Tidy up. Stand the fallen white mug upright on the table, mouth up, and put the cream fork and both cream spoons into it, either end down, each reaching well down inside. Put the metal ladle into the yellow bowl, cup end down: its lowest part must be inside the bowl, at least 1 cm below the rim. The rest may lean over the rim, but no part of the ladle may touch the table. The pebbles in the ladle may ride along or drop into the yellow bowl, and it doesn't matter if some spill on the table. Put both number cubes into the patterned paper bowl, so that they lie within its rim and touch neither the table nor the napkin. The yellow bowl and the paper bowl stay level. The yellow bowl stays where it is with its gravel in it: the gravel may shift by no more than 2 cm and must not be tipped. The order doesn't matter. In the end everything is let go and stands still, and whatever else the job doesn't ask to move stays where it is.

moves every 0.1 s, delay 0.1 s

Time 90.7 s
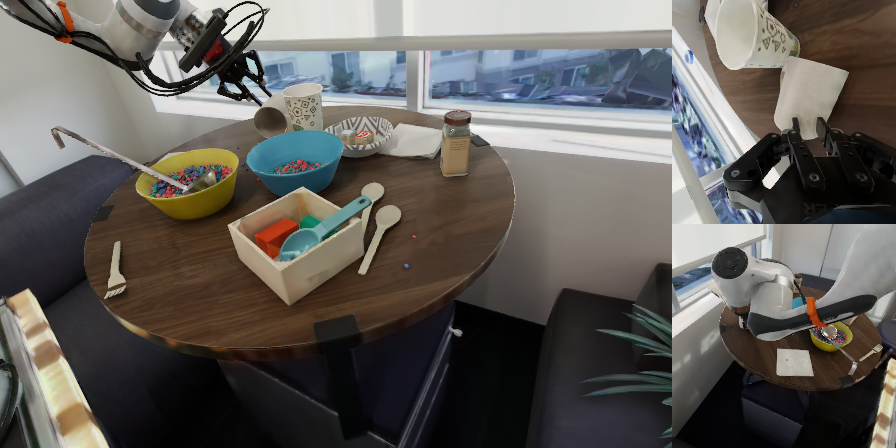C537 R447571477561579494421560486023e355484381

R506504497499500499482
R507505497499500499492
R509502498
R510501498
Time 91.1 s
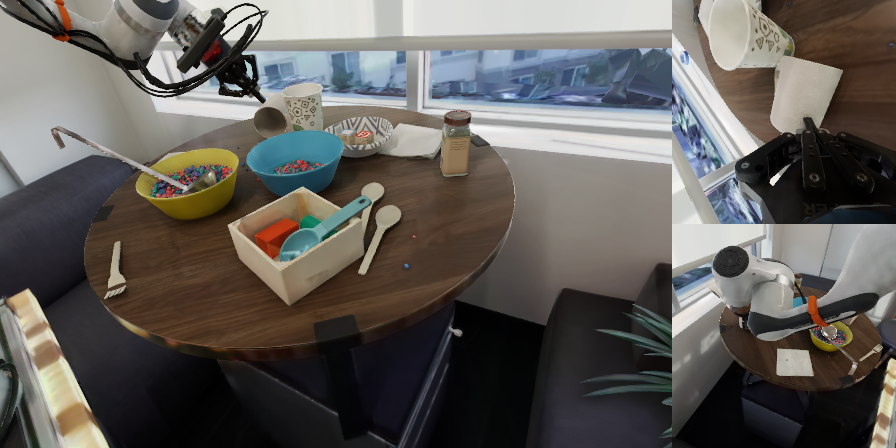C537 R446572477560580494420558486000e355483380

R510501498
R507494499505501501532
R504488499511501504532
R505485500517502507540
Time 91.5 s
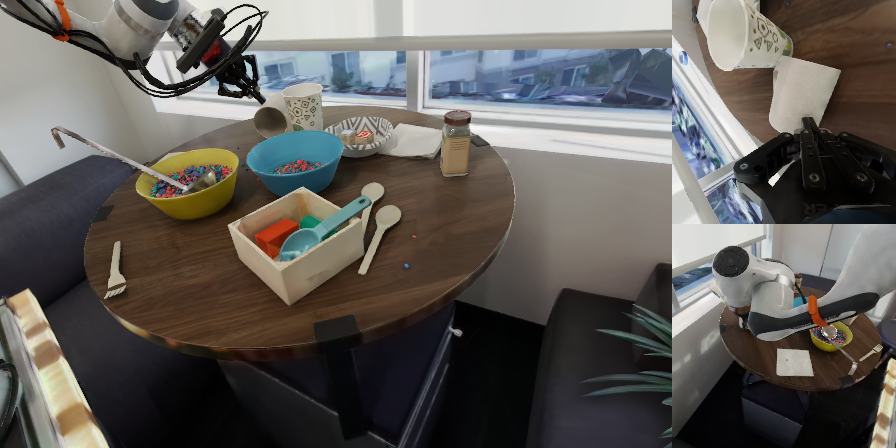C537 R446573477559581494419558487008e355482379

R508480501522502509540
R511477501524502509540
R513477500525502509540
R511480500519502506531
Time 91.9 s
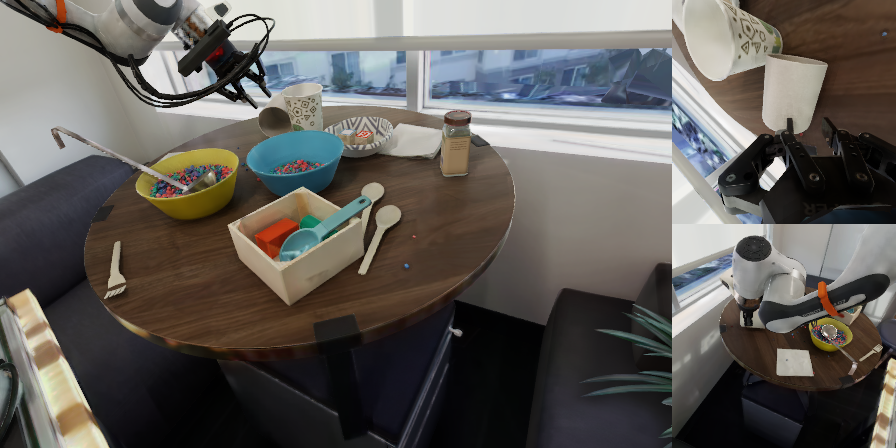C537 R446572477550586508414551499046e357477375

R511482500518501506538
R511483502519501507528
R511484503516500505519
R512484502511499502510
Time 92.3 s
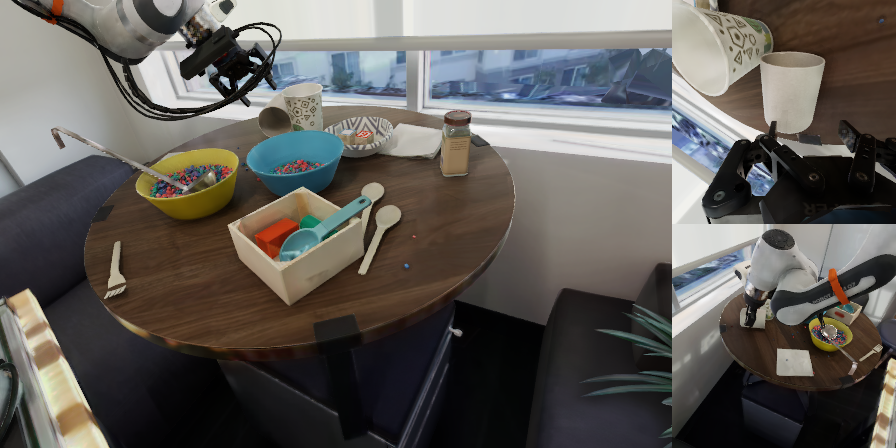C537 R447571476543588522410541511083e361472369

R512484502506499499500
R510485504504498498500
R510486505503498497500
R511486505502498496500
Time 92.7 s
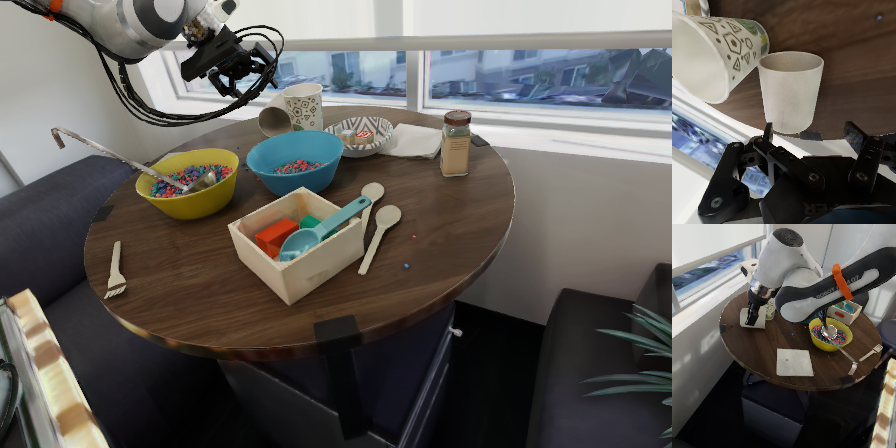C537 R447570476540588527408538514088e363470367

R511489503502499497500
R510491501
R508494500
R505497500
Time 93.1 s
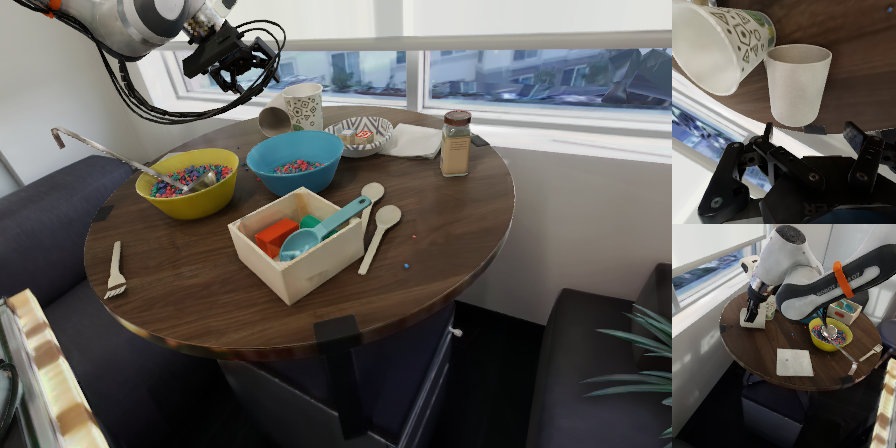C537 R449567477541586529409539513088e364470366

R502499501
hold
hold
hold
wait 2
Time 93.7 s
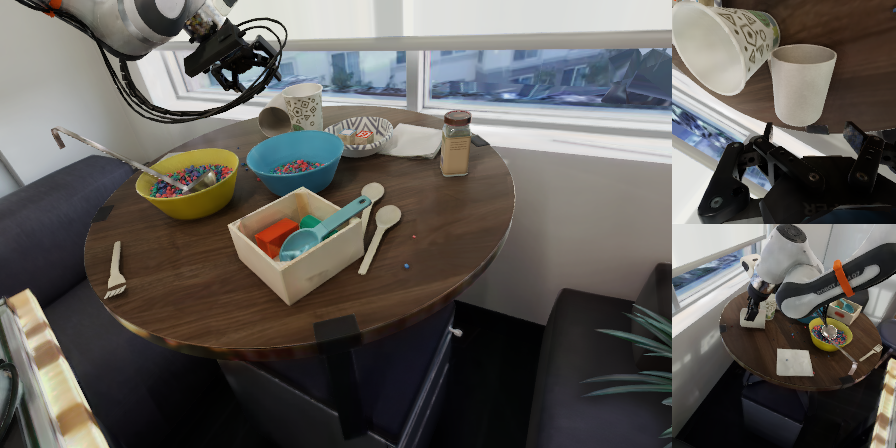C537 R450566476542586529409539513088e364470366

hold
hold
R502502500
R502502500
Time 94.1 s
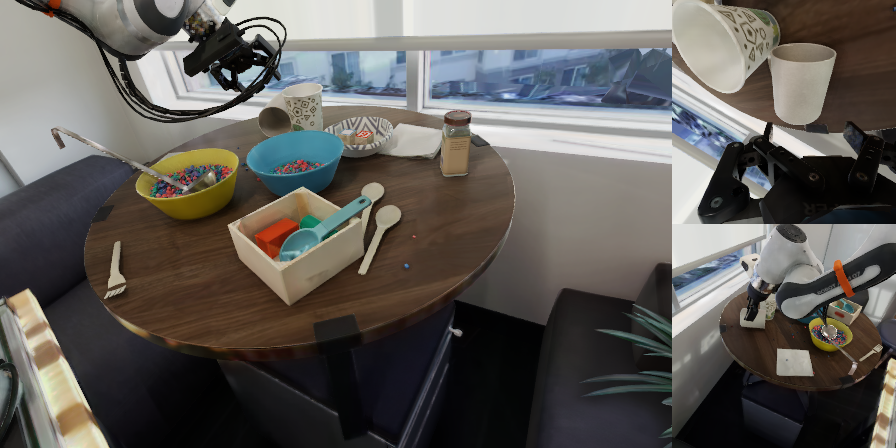C537 R450566477542586530409540513088e363470366

R501502500
hold
hold
hold
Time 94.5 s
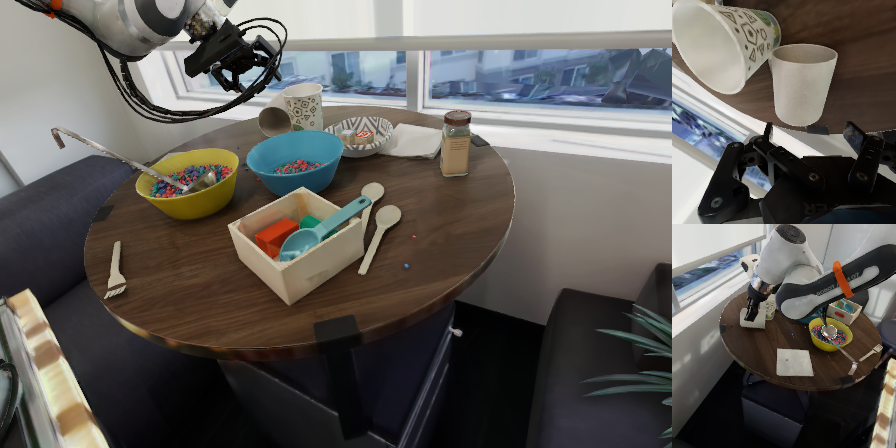C537 R450567477542586529409540513088e363470367

hold
hold
R506507502498501500500
R511514505497502500500
R515522505497502500500
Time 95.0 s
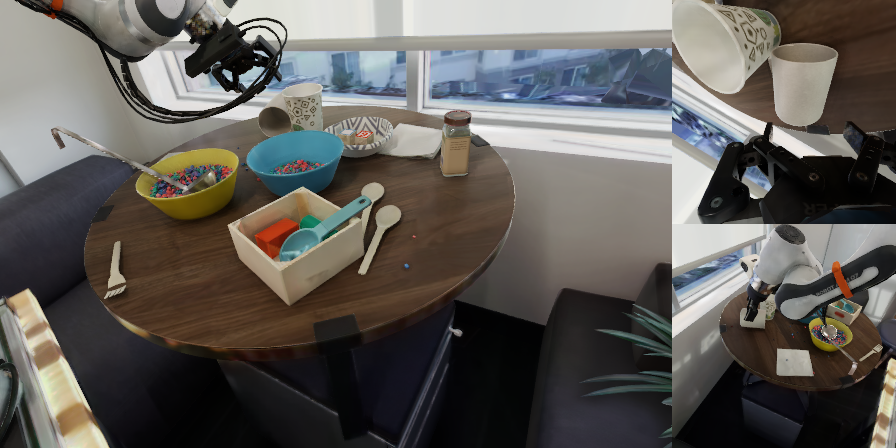C537 R450567477543586529410541513088e364471368

R518528504497502500500
R517530502
R514528502
R510523504
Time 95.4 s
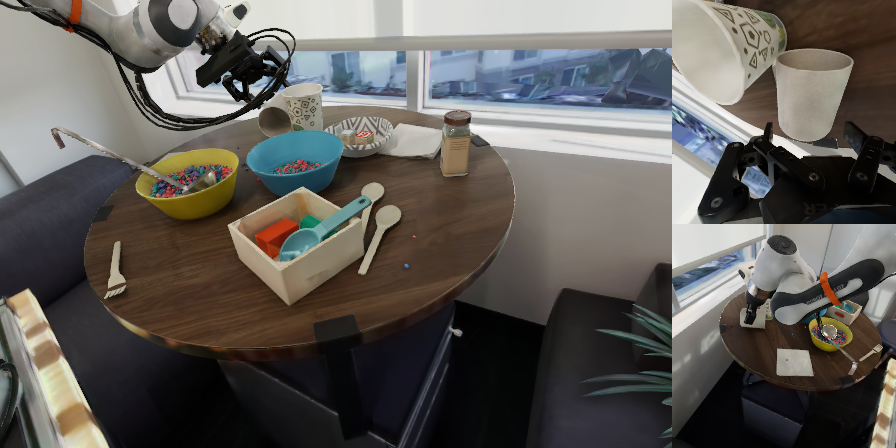C537 R455574477545586524411543513088e364475372

R507518505502500502500
R505515505503500502500
R504513505503500503500
R504512505503499503500
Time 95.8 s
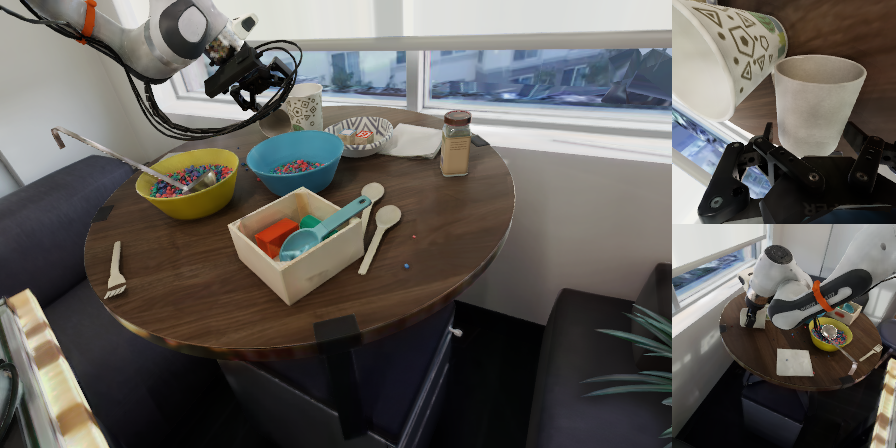C537 R457579476546586523411544513088e366478375

R503509505502499503500
R504509504502499503500
R503509504502499502500
R502508504502499502500
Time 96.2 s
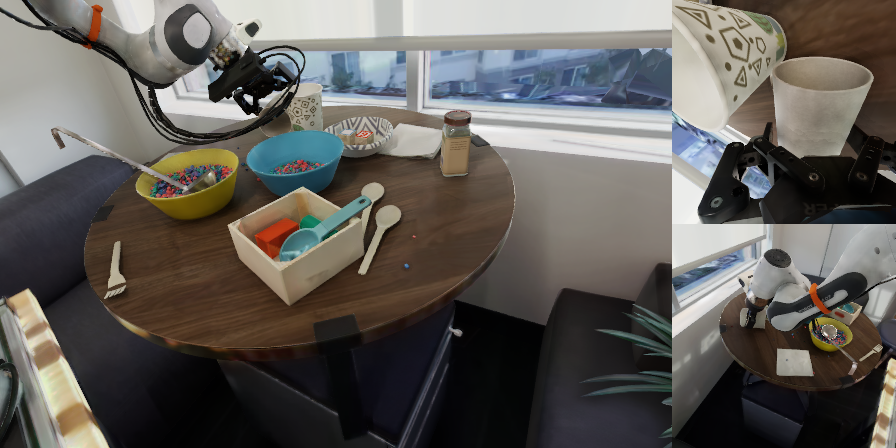C537 R459582476545586523411543514088e367480376

R501506504502498502500
R501504504503499503500
R500503504503499503500
R500502504502499503500
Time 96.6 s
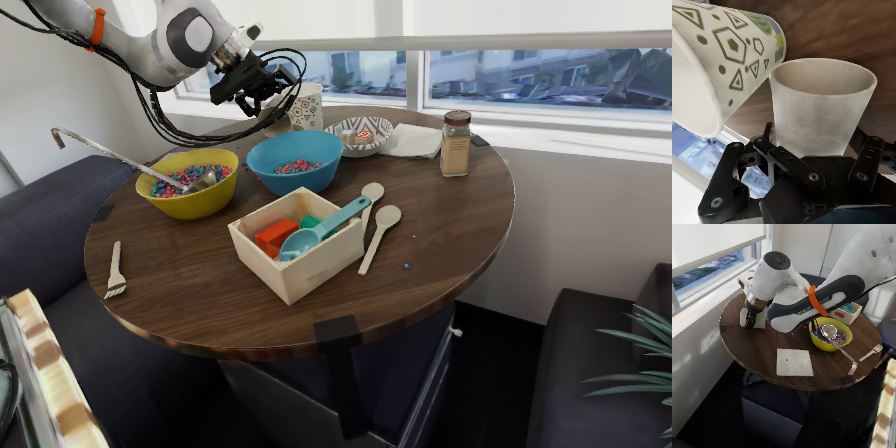C537 R459583476545586523411543514088e367480377

R500502504502498502460
R500502503502498502460
R500501502501499501460
R500501500500499501460
